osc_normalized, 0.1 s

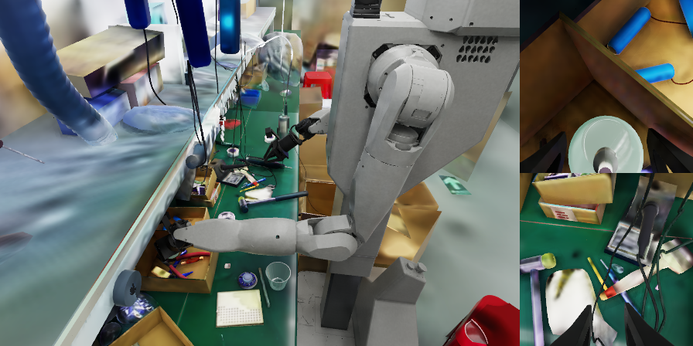R 362 -223 150, 74 11 -66, 15 -99 1, 26. L 634 208 35, 46 -41 -79, -67 -74 -1, 64. Camera 228 883 840, 12 -82 -56, -99 -15 0

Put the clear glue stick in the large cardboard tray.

[0.000, 0.000, 0.000, 0.000, 0.000, 0.000, 0.42, -0.047, 0.031, 0.142, -0.014, -0.005, -0.021, -0.45]
